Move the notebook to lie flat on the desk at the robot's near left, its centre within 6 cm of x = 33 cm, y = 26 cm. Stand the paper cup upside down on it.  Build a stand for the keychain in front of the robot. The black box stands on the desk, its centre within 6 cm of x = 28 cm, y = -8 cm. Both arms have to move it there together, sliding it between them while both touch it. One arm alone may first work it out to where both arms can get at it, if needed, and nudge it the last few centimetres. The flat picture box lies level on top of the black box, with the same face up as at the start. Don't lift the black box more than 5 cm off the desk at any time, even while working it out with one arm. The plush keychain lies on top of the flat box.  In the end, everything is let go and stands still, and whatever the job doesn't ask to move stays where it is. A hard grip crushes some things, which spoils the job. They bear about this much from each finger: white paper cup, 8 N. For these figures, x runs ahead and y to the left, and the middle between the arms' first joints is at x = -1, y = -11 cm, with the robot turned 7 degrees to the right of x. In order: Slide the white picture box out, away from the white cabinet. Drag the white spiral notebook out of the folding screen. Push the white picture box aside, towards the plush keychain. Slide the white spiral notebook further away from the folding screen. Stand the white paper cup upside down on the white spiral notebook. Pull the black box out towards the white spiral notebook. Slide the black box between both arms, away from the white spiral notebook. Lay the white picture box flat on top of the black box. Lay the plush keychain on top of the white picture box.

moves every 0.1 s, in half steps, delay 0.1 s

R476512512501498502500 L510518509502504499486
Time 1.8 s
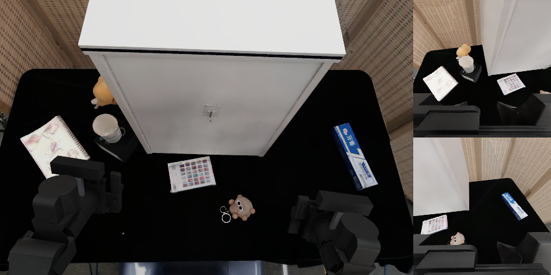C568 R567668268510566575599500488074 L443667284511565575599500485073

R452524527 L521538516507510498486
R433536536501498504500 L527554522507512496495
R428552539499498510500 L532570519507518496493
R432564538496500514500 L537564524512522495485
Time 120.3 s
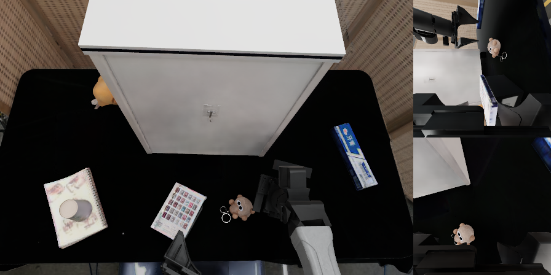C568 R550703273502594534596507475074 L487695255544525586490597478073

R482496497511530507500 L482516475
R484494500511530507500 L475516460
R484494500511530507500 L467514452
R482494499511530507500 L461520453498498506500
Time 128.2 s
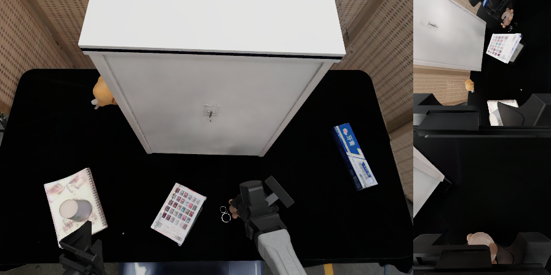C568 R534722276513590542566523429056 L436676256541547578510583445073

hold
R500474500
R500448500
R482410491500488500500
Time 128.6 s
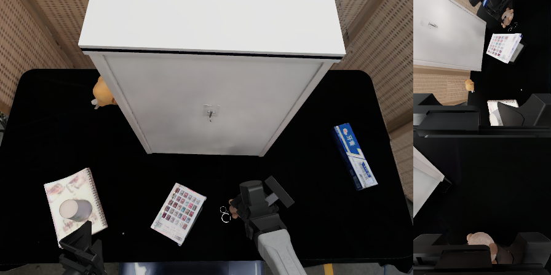C568 R535722276513590540567522429056 L436675256541547579510583445073

R462374486504476501500
R445354480508460502500
R438356469505450503500
R436380461499444502500
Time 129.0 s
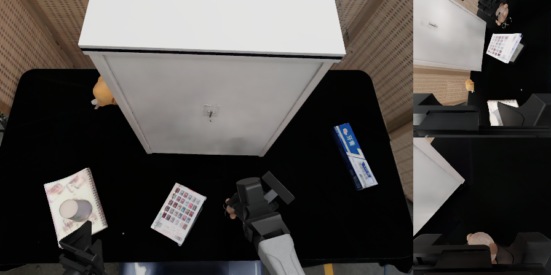C568 R528704275508589546575525439056 L436675256541547579510583445073

R435400454494442498500
R425416454494440498500
R418422456494438498500
R413436463496442499500
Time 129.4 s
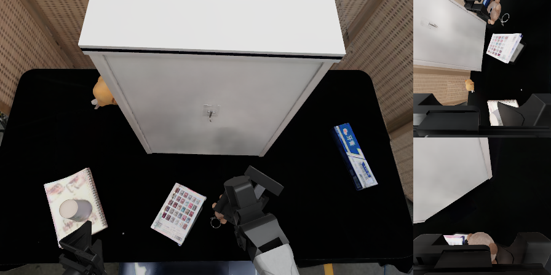C568 R517691271496589546589524461056 L436675256541547579510583445073

R411452471496446499500
R428474475494456498500
R427488479494462498500
R425490485494464498500
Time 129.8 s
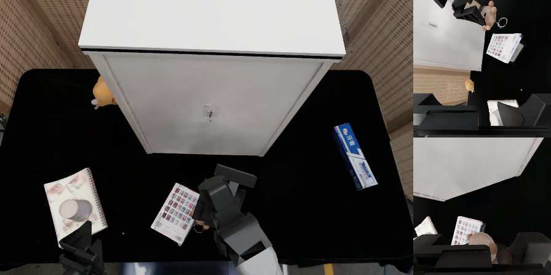C568 R504686268486589543595524481056 L436675256541547579510583445073

R420486492498466499500
R437486494499472502500
R450488493499482502500
R460490496500488500500
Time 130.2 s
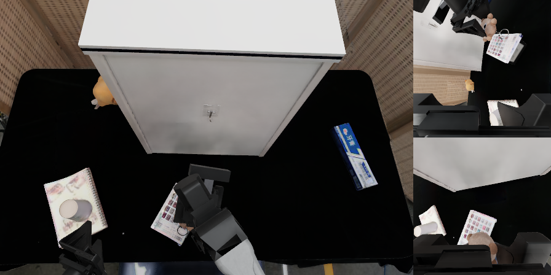C568 R493686268481590540597523493056 L436675256541547579510583445073

R457490499500492500500
R459492498500492500500
R468492498
R475490500
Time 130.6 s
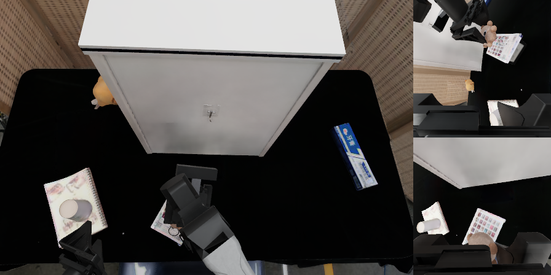C568 R487686268480590539597523498056 L436675256541547579510583445073

R477490500
R477490500
R478490498
R480490499
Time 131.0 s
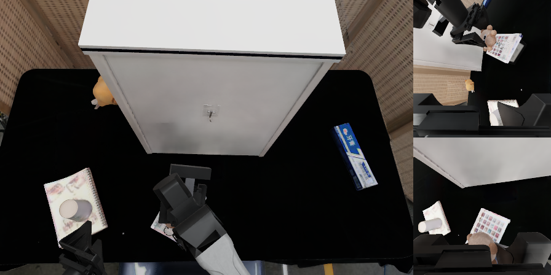C568 R484687268480590539597523498056 L436675256541547579510583445073

R485488500
R492488500
R494488500
R496488499
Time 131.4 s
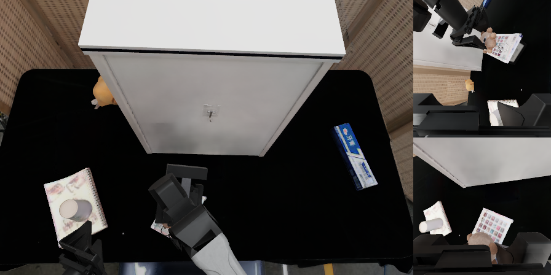C568 R483687268480590539597523498056 L436675256541547579510583445073

R496488499
R496488499
R496490499
R496494499
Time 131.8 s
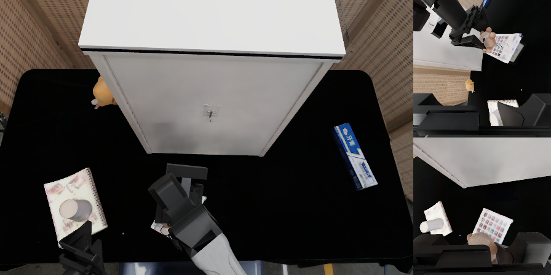C568 R482685268479590539597524498056 L436675256541547579510583445073

hold
hold
hold
hold
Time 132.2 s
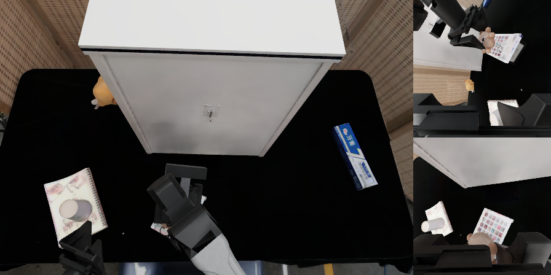C568 R482685268479590539597523498056 L436675256541547579510583445073

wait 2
R502516501
R504532501
R508544508
R512546516
R512530526
R513526530505498503500
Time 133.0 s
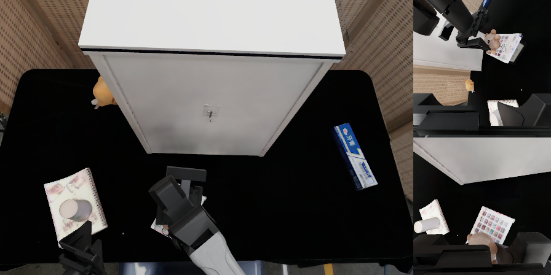C568 R482691268480590537597523497056 L436675256541547579510583445073

R516526527
R517528521
R515526512501498498518
R515524506499496498518
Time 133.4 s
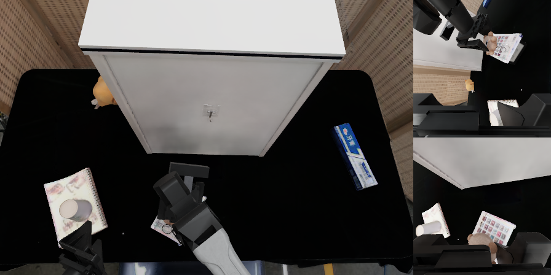C568 R483692271478589540597525497062 L436675256541547579510583445073

R514524504497496497511
R512518503
R512516503
R511514505
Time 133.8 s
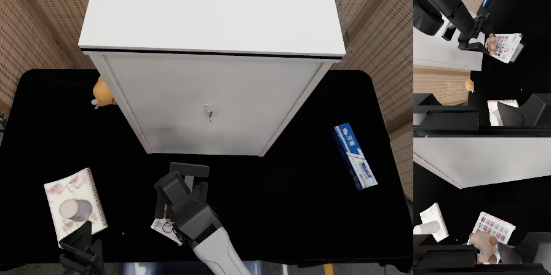C568 R483693271479589539597524498074 L436675256541547579510583445073

R510512503
R507496496
R505480489
R510456478
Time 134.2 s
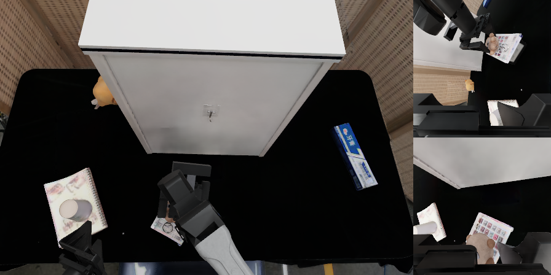C568 R485694272479590539597523498074 L436675256541547579510583445073

R514434469
R518408461
R519386459
R516380463507500504500
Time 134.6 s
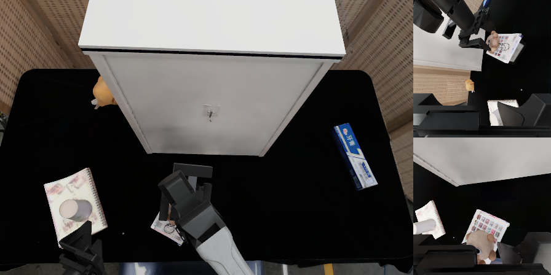C568 R487689269481591537598522498074 L436675256541547579510583445073

R516388463505500503500
R514420469
R511450472
R510470476
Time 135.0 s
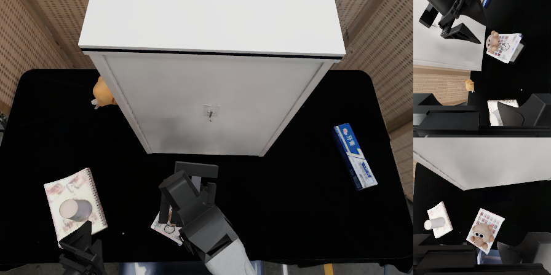C568 R488678267479590539597523498074 L436675256541547579510583445073

R507472479
R504470485
R504468486
R501470488
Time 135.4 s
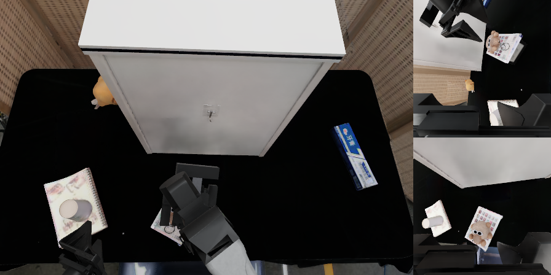C568 R489679265480591537598522498074 L436675256541547579510583445073

R498472493505500503500
R495482497
R496494499
R498504501
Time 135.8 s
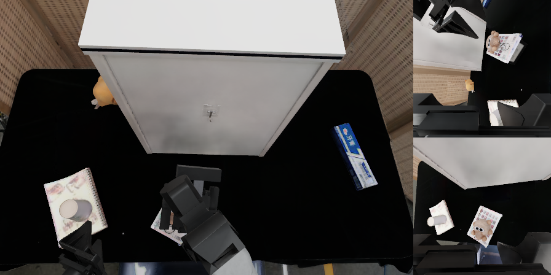C568 R489674264478589539597524499074 L436675256541547579510583445073

R499506502
R499506502
R499506502
R499506502
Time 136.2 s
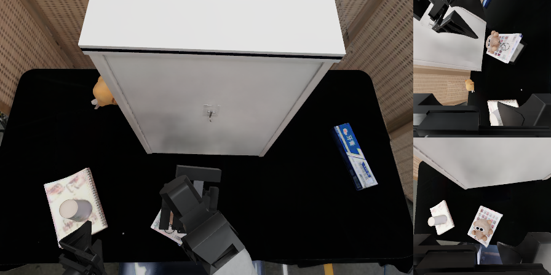C568 R489674264478589539597524499074 L436675256541547579510583445073

R499506502
R499506502
R499506502
R499506502
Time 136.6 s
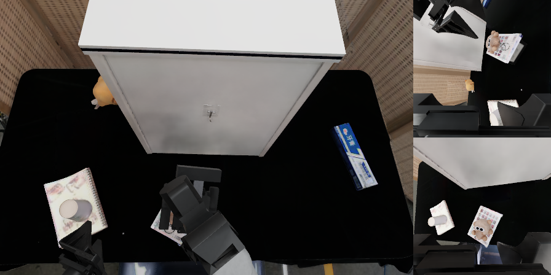C568 R489674264478589539597524498074 L436675256541547579510583445073

R499506502
R500506500
R500506500
R500506500
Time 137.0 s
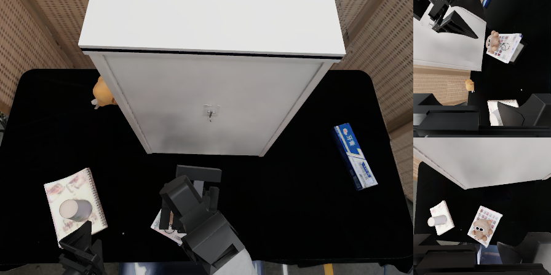C568 R489674264479589539597524498074 L436675256541547579510583445073

R500506500
R500506500
R500506500
R500506500
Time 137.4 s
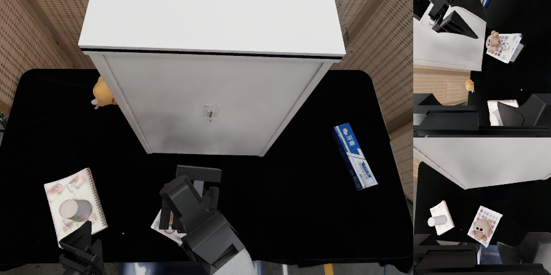C568 R489674264479589539597524498074 L436675256541547579510583445073

R500506500
R500504500
done
